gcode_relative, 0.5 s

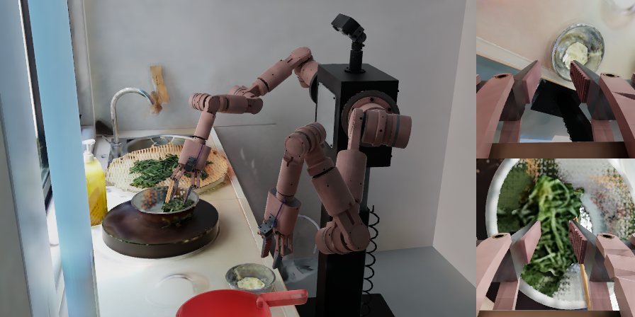R 531 67 111, 37 36 -86, 93 -23 30, 36. L 306 516 134, 12 -19 -97, 51 -83 23, 37. Camera 521 1713 844, -10 -93 -34, -99 11 0

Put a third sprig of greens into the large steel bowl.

T1 G91 G1 X-13.2 Y-15.1 Z43.4 A-0.1 B0.3 C-0.1 S41.6
T2 G91 G1 X0.0 Y0.0 Z0.0 A0.0 B0.0 C0.0 S38.3
